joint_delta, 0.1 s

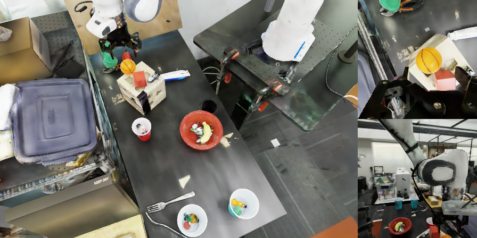R joints -58 37 20 -111 -21 144 -79, 485 -375 231, 0 1 -100, -81 59 0, 82. Camera 766 242 945, -31 -34 -89, -74 68 0

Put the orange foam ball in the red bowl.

R502502498499499504502499
